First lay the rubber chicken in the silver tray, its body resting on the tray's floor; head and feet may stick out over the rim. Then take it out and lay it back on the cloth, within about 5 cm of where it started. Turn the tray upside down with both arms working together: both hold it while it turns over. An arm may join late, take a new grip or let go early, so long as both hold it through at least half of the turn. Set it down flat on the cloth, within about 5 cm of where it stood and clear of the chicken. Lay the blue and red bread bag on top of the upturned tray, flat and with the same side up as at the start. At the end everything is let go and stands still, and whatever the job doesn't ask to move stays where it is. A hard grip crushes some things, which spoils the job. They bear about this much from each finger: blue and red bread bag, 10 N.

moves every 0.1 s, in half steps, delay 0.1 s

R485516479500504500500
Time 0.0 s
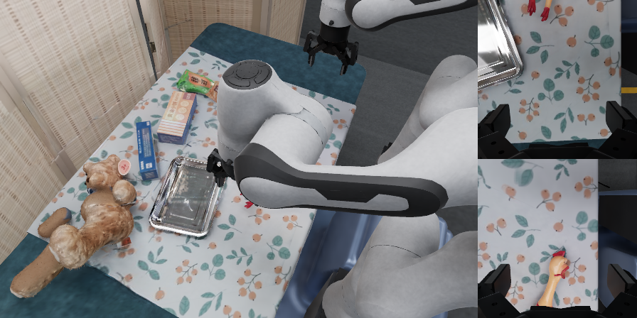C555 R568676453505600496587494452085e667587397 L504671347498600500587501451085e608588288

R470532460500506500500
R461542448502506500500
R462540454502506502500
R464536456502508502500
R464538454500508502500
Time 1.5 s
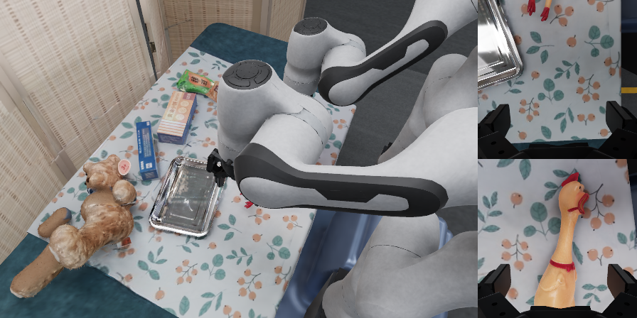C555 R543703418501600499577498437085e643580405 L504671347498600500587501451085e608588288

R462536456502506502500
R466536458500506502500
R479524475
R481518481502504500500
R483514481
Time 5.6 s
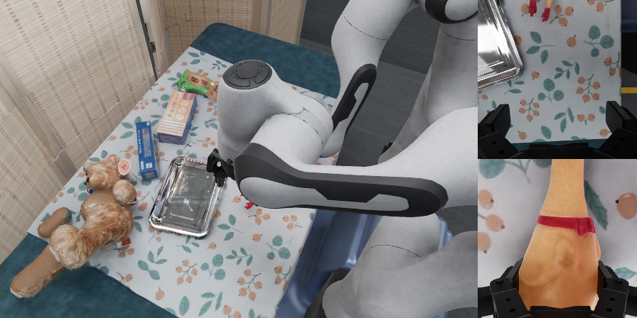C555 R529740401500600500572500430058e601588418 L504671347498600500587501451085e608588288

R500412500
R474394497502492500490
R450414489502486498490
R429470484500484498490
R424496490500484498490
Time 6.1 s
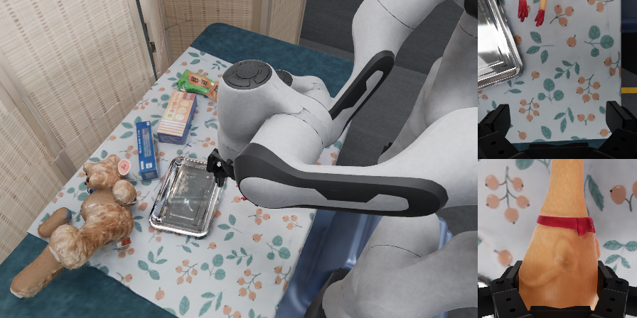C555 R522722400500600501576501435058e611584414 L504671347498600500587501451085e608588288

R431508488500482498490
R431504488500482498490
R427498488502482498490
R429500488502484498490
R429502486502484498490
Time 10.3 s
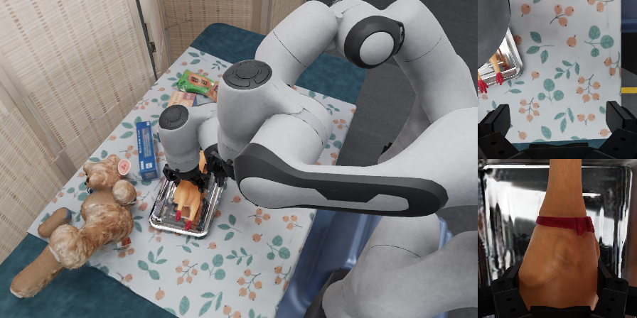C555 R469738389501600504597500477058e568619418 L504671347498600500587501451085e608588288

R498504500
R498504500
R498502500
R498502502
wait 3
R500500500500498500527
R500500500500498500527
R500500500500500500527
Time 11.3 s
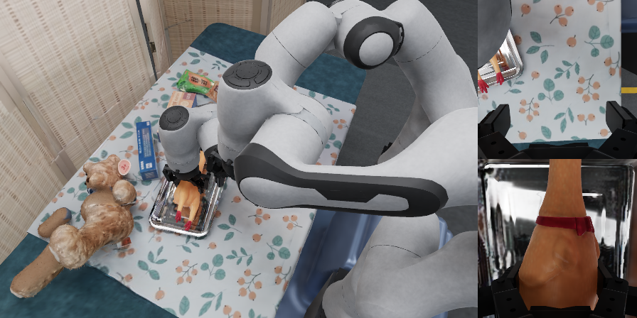C555 R469738389501600505597500477061e568619418 L504671347498600500587501451085e608588288

R500498500500500500521
R500494500500500500511
R500492500
R500472500
R502456498
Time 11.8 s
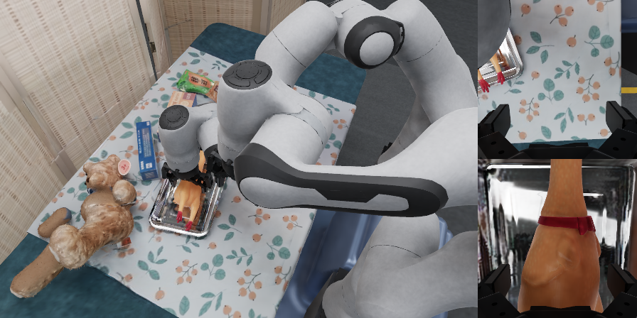C555 R468737389500600505597501477085e568618418 L504671347498600500587501451085e608588288

R504440498
R506438500
R504466502
R504490500
R504506498
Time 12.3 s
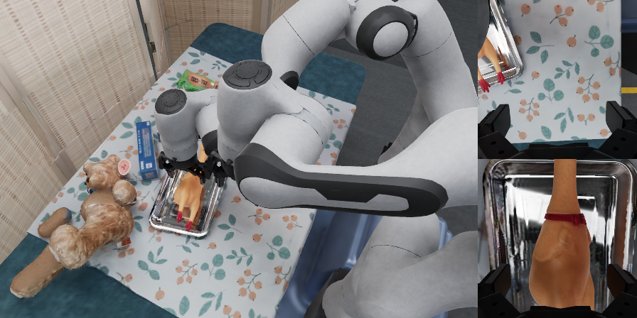C555 R468725389500600505597501477085e572613418 L504671347498600500587501451085e608588288

hold
hold
hold
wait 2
R500520500
R500536500
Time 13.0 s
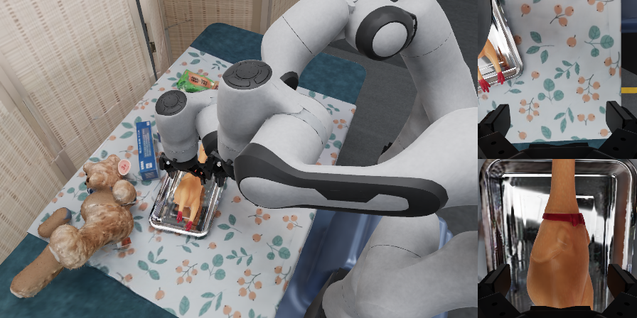C555 R469726389501600505597500477085e572613418 L504671347498600500587501451085e608588288

R498544500
R496534500
R496514500
R496512500
R496516502
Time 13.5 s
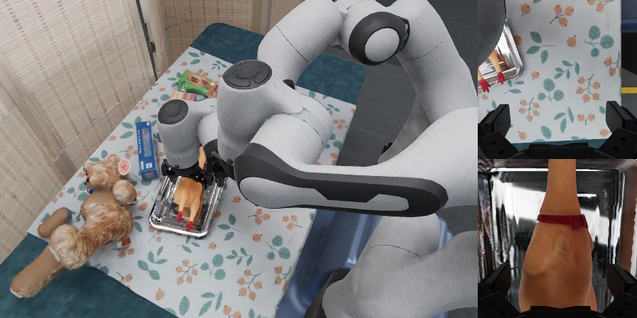C555 R469733389501600504597500478085e569616418 L504671347498600500587501451085e608588288

R496520500
R496518500
R496510500
R496510500
R496514500
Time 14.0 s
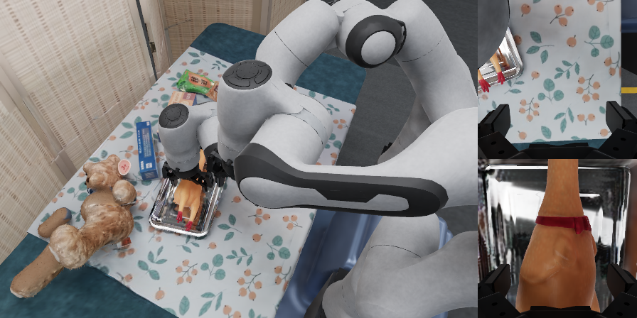C555 R469737389501600504597500478085e568618418 L504671347498600500587501451085e608588288

R498512500
R498508500500500500460
R496502500500500500460
R498502500500500500460
R498502500500500500460
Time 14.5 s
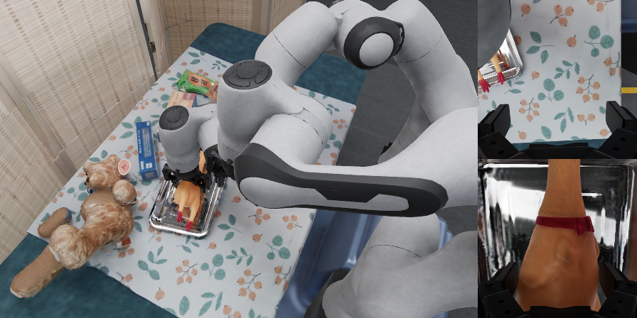C555 R469738389501600504597500478067e568619418 L504671347498600500587501451085e608588288

R500502500500500500460
R500504500500500500460
R500504500500500500460
R500504500500500500460
hold
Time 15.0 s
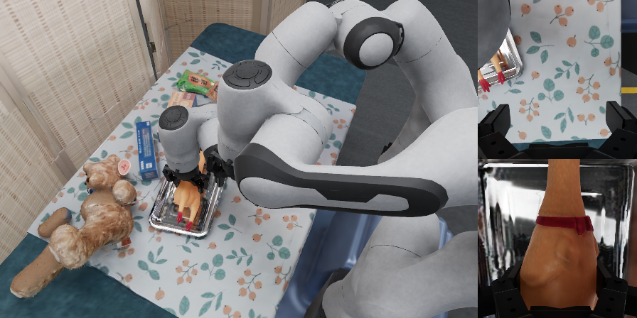C555 R469738389501600504597500478057e569618418 L504671347498600500587501451085e608588288

hold
R500456500
R502412500
R538400508500510500490
R575426514500518500490
R589480517498520500490
R575494514498518502490
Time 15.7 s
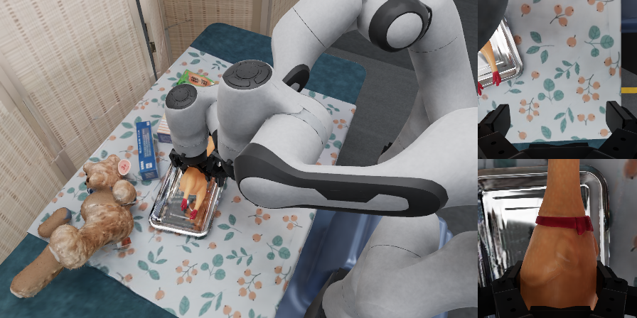C555 R477722391502600504595499469057e578606418 L504671347498600500587501451085e608588288

R567496512498518502490
R571494512500518502490
R573494514498518502490
R571494514498518502490
R571494514498518502490
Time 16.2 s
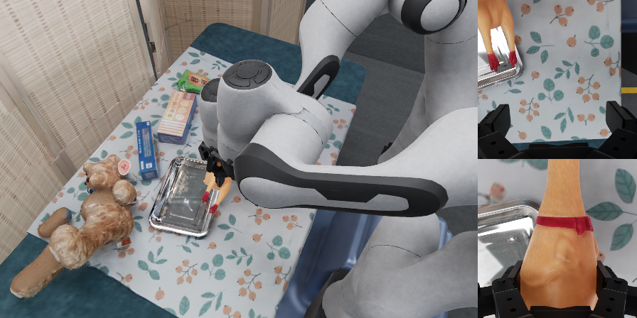C555 R495722395502600502589499453057e590595418 L504671347498600500587501451085e608588288

R573494512500518502490
R571494512500518502490
R571494514500520502490
R571496514498520502490
R571496512498518502490
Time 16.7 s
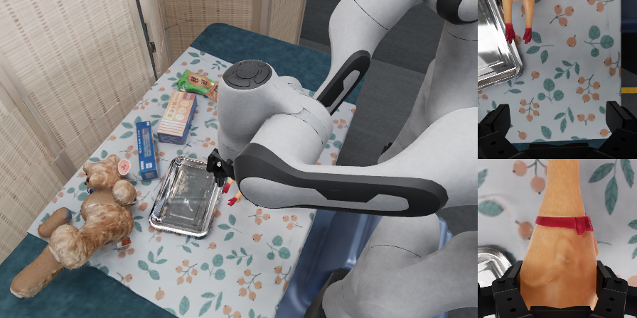C555 R514722398501600501579500439057e603587416 L504671347498600500587501451085e608588288

R567514512500516502490
R559528511500514502490
R550536509500512502490
R526536507500508502490
R506532502
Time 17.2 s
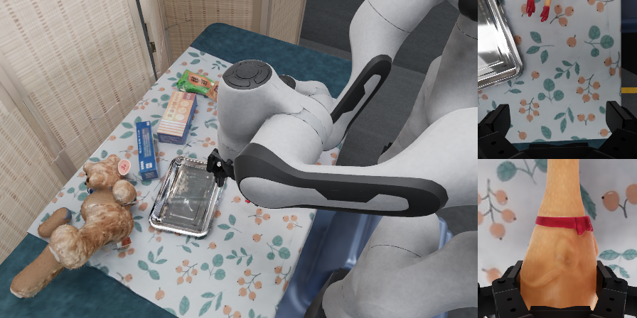C555 R529729401500600500570500428057e609585415 L504671347498600500587501451085e608588288

R496532500
R498526502
R498516502
R500512500
R500512498
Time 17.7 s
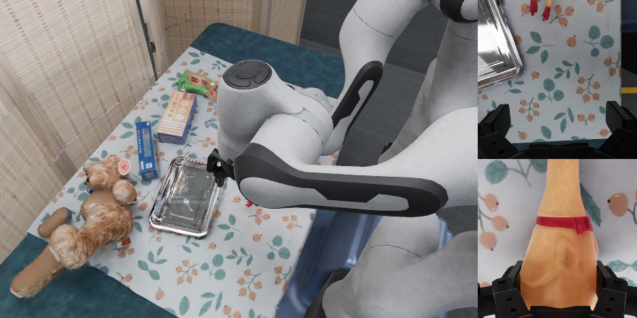C555 R529735401500600500570500428057e604587416 L504671347498600500587501451085e608588288

R500512500
R498514500
R498512500
R498506500
hold
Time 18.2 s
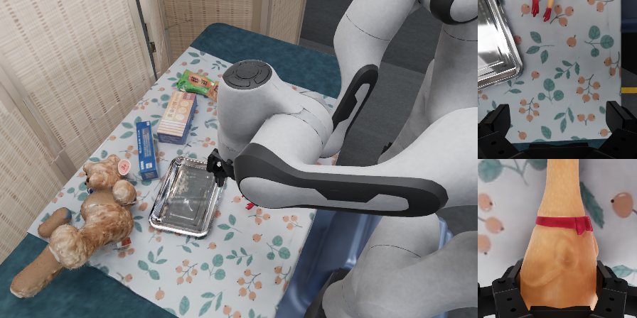C555 R529739401500600500570500428057e601588417 L504671347498600500587501451085e608588288

hold
hold
R498498500500500500528
R500498500500500500528
R500496500500500500528
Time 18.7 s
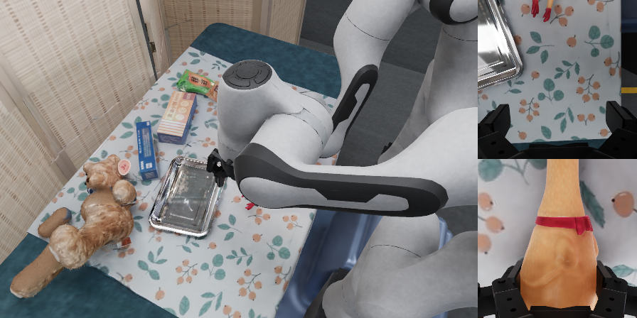C555 R529739401500600500570500428061e601588417 L504671347498600500587501451085e608588288

R502496500500500500521
R502496500500500500512
hold
hold
hold
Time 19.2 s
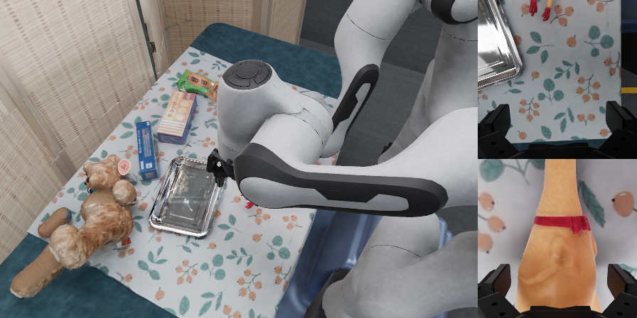C555 R529738401500600500570500428085e602588417 L504671347498600500587501451085e608588288

R502470500 L494508500502492496460
R500440502 L488516501502486492460
R502418502 L480522501505484490460
R504448498 L484512503502488494460
R492462502498492502500 L484514501504484492463
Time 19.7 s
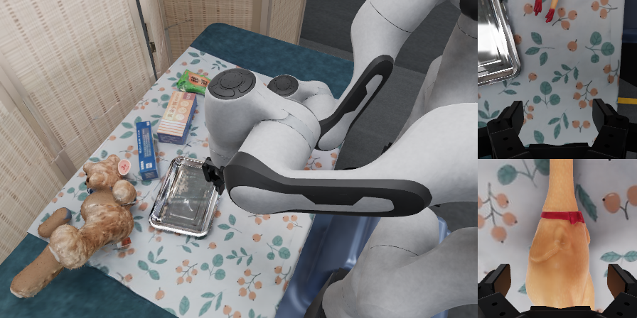C555 R529726401500600500570501428085e611584414 L502674346503600502591498459057e604585291

R477458511498486506500 L480522503505476488473
R471458514495476512500 L470532500507472484482
R477480509495468514500 L468532504507474486492
R476506509493466516460 L474526505507474488500
R467508514495466518460 L474526503507472486500
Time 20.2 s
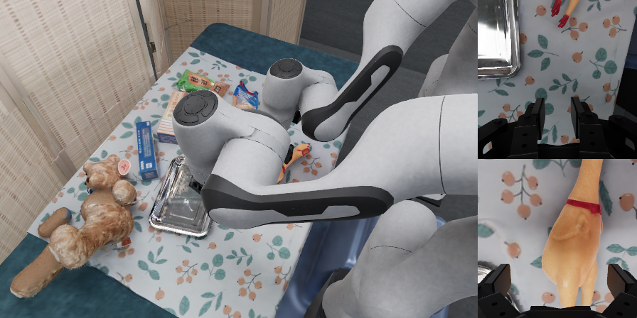C555 R524718403491600497583505444083e617582412 L496681347513599509597489480025e593582296

R465504516495466518460 L472530502507472486500
R465506512495466516460 L470530502507474486500
R465506514493466516463 L472528504505474486500
R463504514493466516473 L474528503505474486500
R463504512493466518483 L472528502507474486500
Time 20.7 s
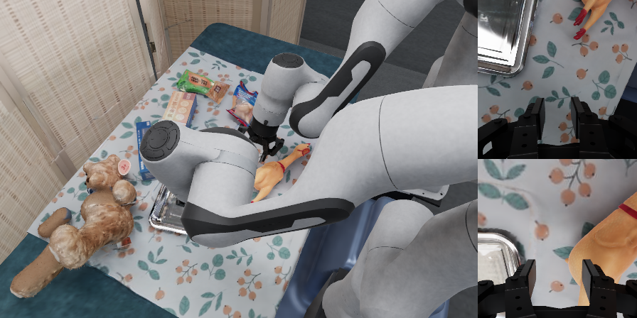C555 R515719407479597488595517473037e613583415 L490688347522596519597477504025e581580301

R465506510495466518493 L472530502507472486500
R465506512495466518500 L472528502507472486500
R465504514495466516500 L470530502507474486500
R463504514493466516500 L472530502507474486500
R463504512493466516500 L470530502507474486500
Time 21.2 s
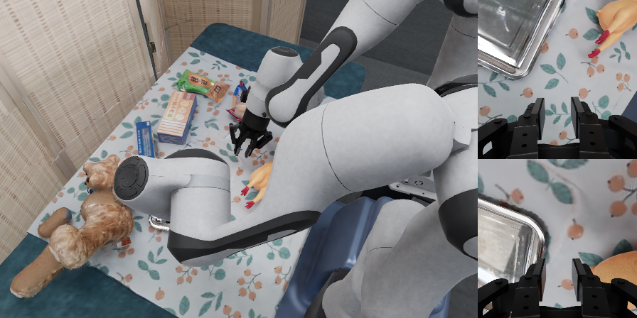C555 R507720410471592476595531503025e606586420 L484696347527591530590464527025e569580305

R463506512493466518500 L472528504507472488500
R465504512493466518500 L472528502507472488500
R465504512493466516500 L472530502507474486500
R465504514495466516500 L470530502507474486500
R463504512495466516500 L470530504507474486500
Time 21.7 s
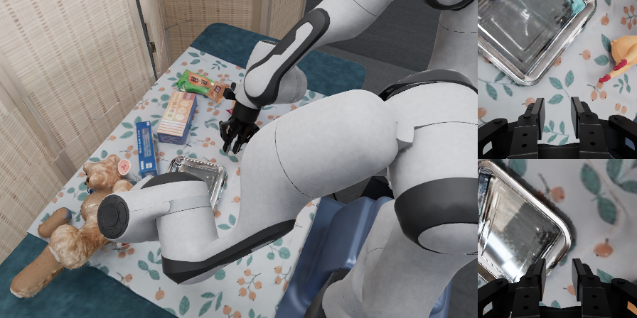C555 R497721414468586460582547533025e600591431 L476705348529585544573451547025e556582308

R465506512495466516500 L474528503507472486500
R465504514493466516500 L472528501507472486500
R465504514493466516500 L470530502507474486500
R465504514495466516500 L470530502507474486500
R465504514495466516500 L472530502507474486500
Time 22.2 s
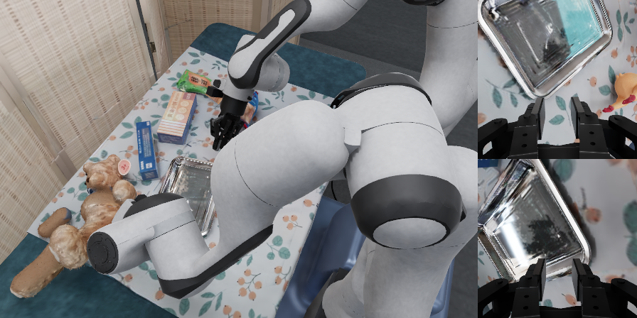C555 R490722417470579447562558552025e595597441 L470711348527579555555441559025e546585311

R467506514495466516500 L472528502507472486500
R467506516495466516500 L472528502507472486500
R469506514495468514500 L474526503505476488500
R473504511495474510500 L478524501505480490500
R477504511498480508500 L482518501504484492500
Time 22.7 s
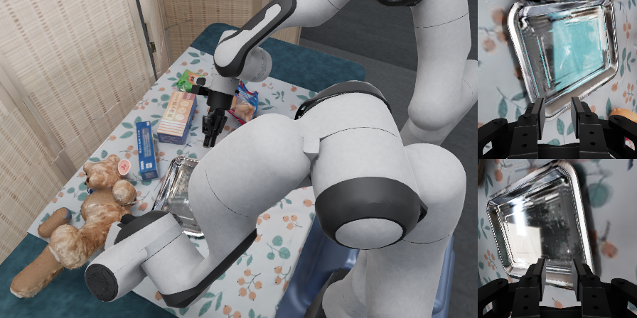C555 R481722420478572435533569565025e590606450 L463719348521573565530432567025e537590312

R488506507500488504500 L490512501502492496500
R492506504500490504500 L490508501502494496500
R492504504500488506500 L488508503502490494500
R486504507498488506500 L488514501502488494500
R485506509498488504500 L490514499502490494500
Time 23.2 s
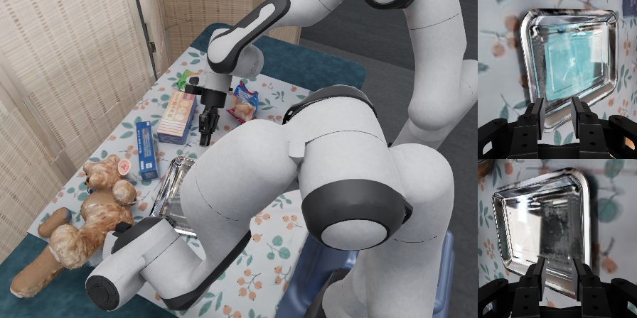C555 R478723421481571432523571567025e587610453 L461721349518571568522430568025e534592312

R487506509498486504500 L488510501502490496500
R492504506500490504500 L488508501502494496500
R494504504 L494506500
R500506500 L498502500
R500504500
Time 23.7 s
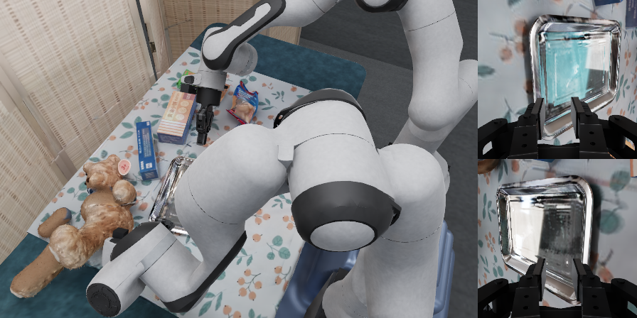C555 R476723422484569430515572568025e585614455 L459723349517570570516428568025e531593313

R500504502
R500504502
hold
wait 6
R498528498 L502530508
R498552496 L503554514
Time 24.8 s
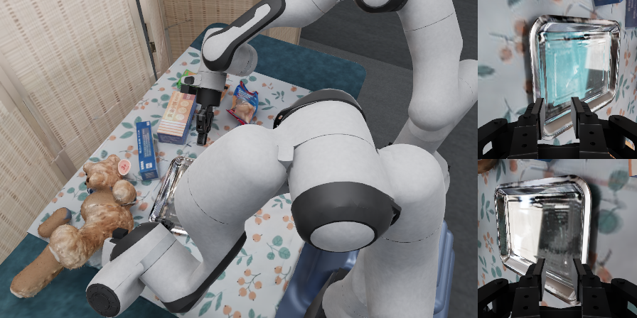C555 R476724423484570430515572568025e585614455 L459724349517569570516428568025e531594313

R498554494 L501558516
R498538496 L497544514
R496522498 L495526510
R498526498 L500532508
R498528498 L500532508
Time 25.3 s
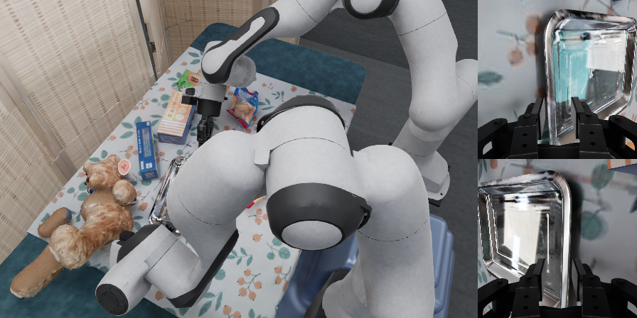C555 R476735421484570430516572568025e581620457 L460735352517569570515428568025e525598315

R498512500 L498516506
R496504496 L498508508
R497504490 L499508510
R499508488 L501512514
R499508490 L501512512
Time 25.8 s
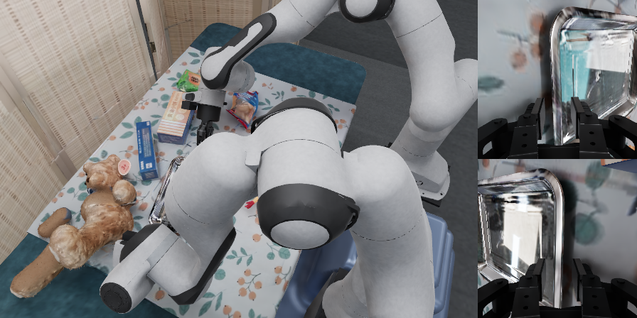C555 R476738420484570430515572568025e580623457 L460738354517569570515428568025e523600316

R498504492 L501510510
R497504490 L501506510
R496500492498500500475 L502504508500498502475
R498498496498500500475 L500504504500498502475
R500496500498500500478 L500502500500498502478
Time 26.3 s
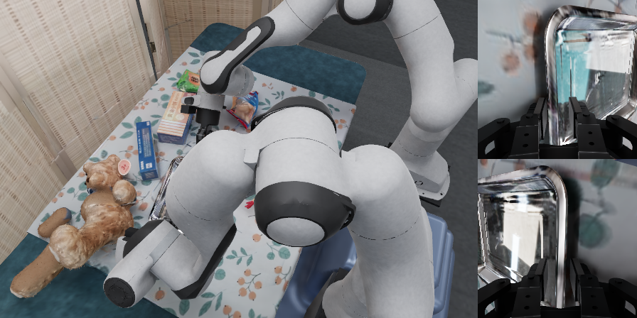C555 R475740418484570430515572568017e579623456 L461739356517569570515428568017e523601317

R500496498498500500488 L500500502500500500488
R500496496500500500489 L500500502500500500489
R500496496500500500489 L500500502500500500489
R500496496500500500489 L500500502500500500489
R500498498
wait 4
R500462498484500503490 L500462502514500497490
R500424498470500506490 L500426500528500494490
R502400500461498510490 L502398502540500492490
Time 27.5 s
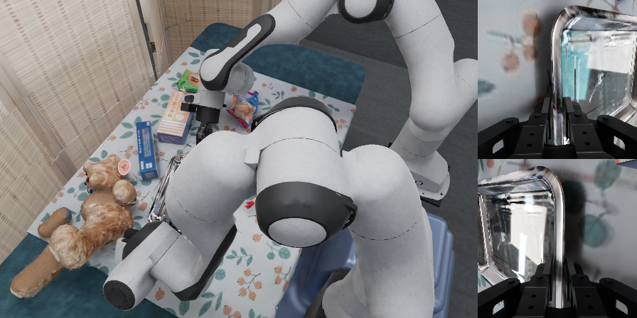C555 R475735418483565426515576563011e580623458 L460735356517565574514424564011e523600316

R502410498466498508490 L504408502536500492490
R500428496468500508490 L502426502532500492490
R498428496466500508490 L500428502534500492491
R500436498463500510491 L500434504534502492491
R498444496465498510491 L502444504534502492492
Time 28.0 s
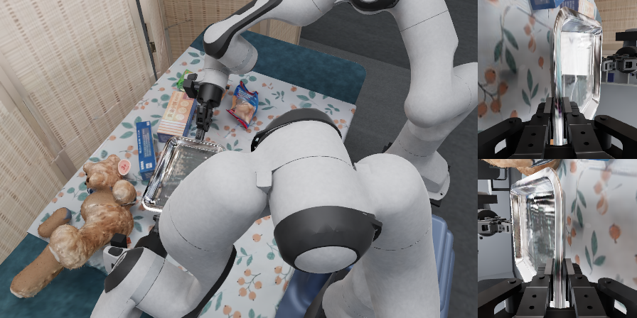C555 R475712418479537409509593536009e588624467 L460713355520537591508407536008e525598307

R498458496466500508492 L502458506534502492493
R496466496466500508493 L502464506534500492493
R496480494466500508493 L502478506534500494494
R496490496468498508494 L502486508534502494494
R498500494477500485494 L502498506517502475494
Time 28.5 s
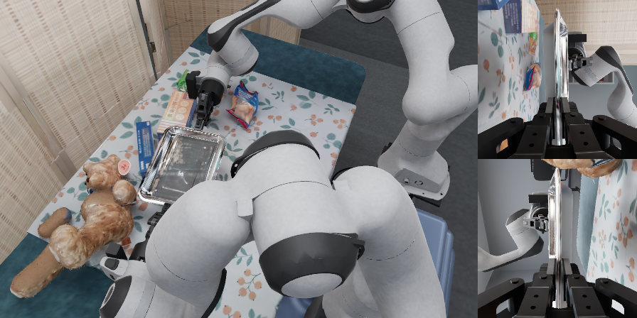C555 R475702418478505403501600505006e591632474 L460703355521506598501400506005e519603302

R496502494486500459495 L502500506498502458495
R496498496489500437495 L502494506485502439495
R496500494486498425495 L502494506482500427495
R498508494482498421495 L504502506482500421495
R498508494482498421495 L504502506482500421495
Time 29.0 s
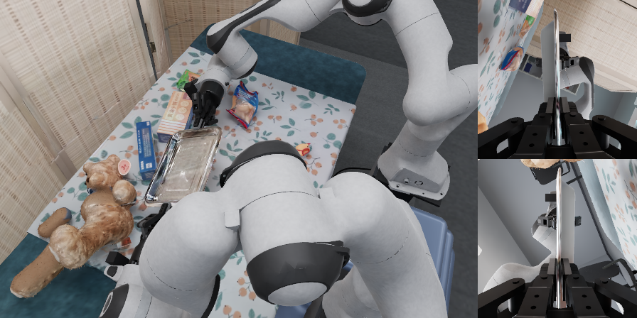C555 R475702418477499403555582487005e589634473 L461703355521500598444418512005e516607302

R500504494484498421495 L502498506482502423495
R500502494484498421495 L502498506482502423495
R500502494482498421495 L502498506482502423495
R500504494482498423495 L502500506482500423495
R500502494482498423495 L502500506482500421495
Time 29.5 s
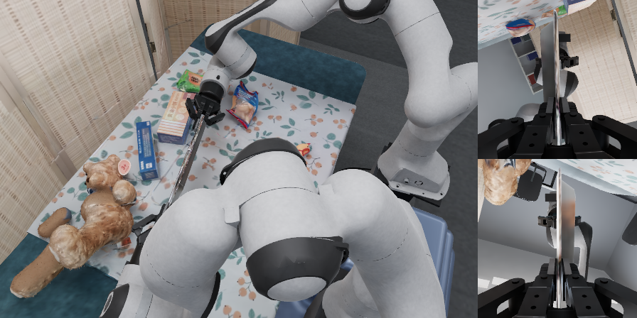C555 R475702418477500403594527478005e586632470 L461703355522500598406473521005e516607303

R500500494482498421495 L502498506484500421495
R500500494482498421495 L502498506484500421495
R500502494482498421495 L502500506484500421495
R500502494482498421495 L502500506482502423495
R500502494482498423495 L502500506484502423495
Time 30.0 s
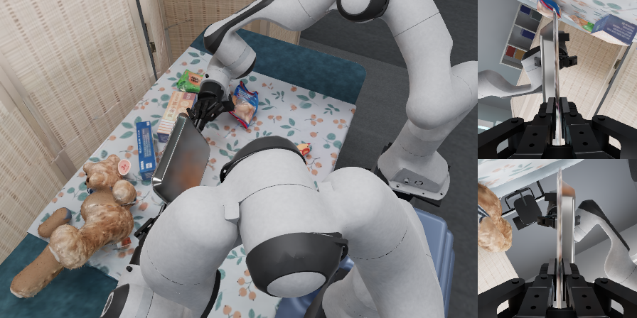C555 R475702418477500403582446481005e584629467 L461703355522500598418554518005e516607304

R500500494482500423495 L502498506484502421495
R500500494482500421495 L502500506484500421495
R500500494482498421495 L502500506482500421495
R498500494482498421495 L502498506482500421495
R498502494485498437495 L502498506485500437495
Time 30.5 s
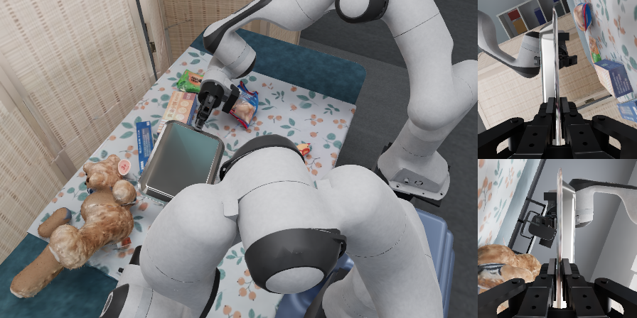C555 R475702418477500403529404493005e582627464 L461703355522500598471596506005e516607305

R500500494489500449495 L502498506491500449495
R500522494508500470495 L502520508481500477495
R500546494525500487495 L502544506472500501495
R500566494534498492495 L504562506466500508496
R502568494532498492496 L508560504470500506496
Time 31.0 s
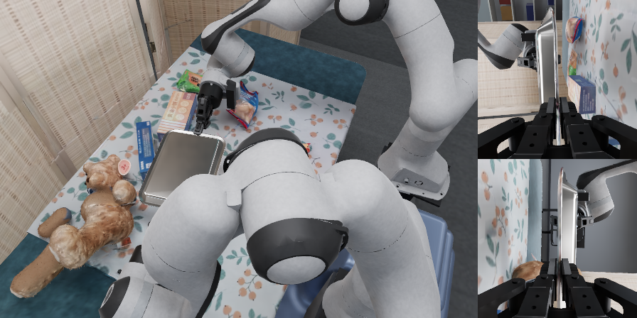C555 R474709419477516404497401484004e580625459 L460710356522516596497599484004e517606308

R502574494532498492496 L506574504468502506496
R502578496532500492496 L504574504468502506496
R502548496520500495495 L504544504482502505495e500502530
R502546496518500495495 L506542504484500503495e500506532
R500550498520498495494 L504548504484500503495
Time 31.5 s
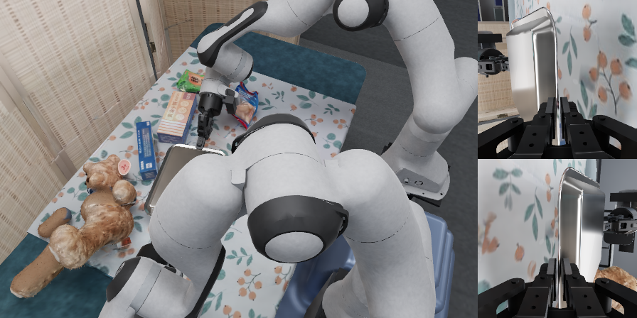C555 R475724418479537409492407464006e577623454 L460724355521538590492593463005e518605314

R498560498522500495494 L502558506480500505495
R498544496516500497494 L502542504486500503494
R500534498512500497494 L504530504488500503494
R500530498512498497494 L504524506490500501494
R500526498508498496494 L504520504492500502494
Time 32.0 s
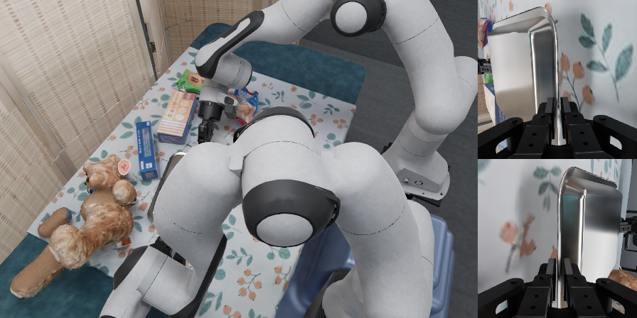C555 R475734418481551416489414451007e575623451 L461735355519551584489586450006e518606319

R498522496506500498493 L502516504
R498520498506500498493 L502516504496500502494
R498518498508500498493 L502516504496500502494e499508522
R498520498508500498493 L502516506494500502494e501506524
R500518500506500498493 L504514506494500500494
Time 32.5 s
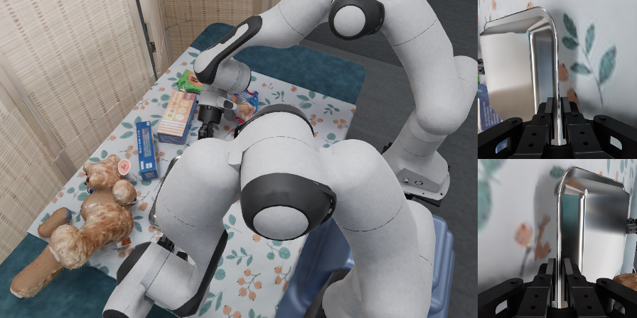C555 R475738418481555419488417446007e574624449 L460739355518556581487583445007e517607321

R500514500 L504506506
R498508498 L504500504
R498506498 L502498504
R498506498 L502498504
R498506498 L504498504
R498506498 L504498504
R498506498 L504498504
R498506498 L504498504
R498506500502500500514 L502498504502502500514
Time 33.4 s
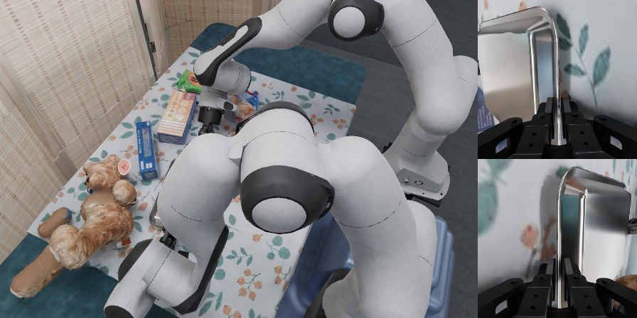C555 R475740418482556420487417445007e573624449 L461741355518558579487581443007e518608323

R498506500502500500509 L502498502502502500509
R500506506502500500509 L502498498502500498509
R501506514 L499502488
R503502518 L499500484
R505498522504500498500 L497500480498502502500
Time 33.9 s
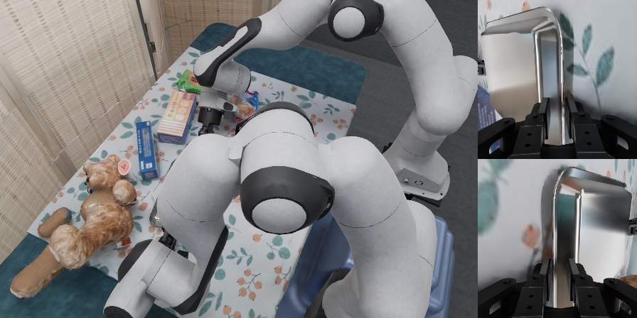C555 R475740418481557420487418445016e573624448 L461740355518557580488582444016e518608323

R505498522 L497498478
R505496516 L497496484496500500500e504500508
R504500508 L501498490e503500510
R504504506
R502502508
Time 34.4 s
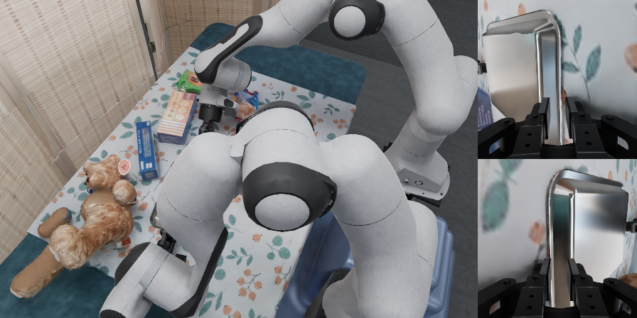C555 R475739421482558421487419443016e574624449 L460740353518559579487581443016e518607324

R502502508 L500502494
R502502508 L498502494
R502502504
hold
hold
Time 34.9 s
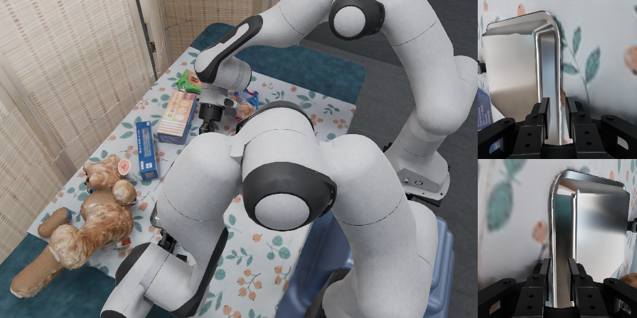C555 R476740422482559421486419443016e574623448 L460740352518559579487581442016e519606324

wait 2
R500474504510498499500 L500474496492502502500
R502448508520498497500 L498448492482502505500
R509440517526492501524 L505436510483512513524
R519456521524484507524 L518448529493524518524
R522480533520482509521 L520472533499530518521
R518476535519482511512 L512470529499532520512
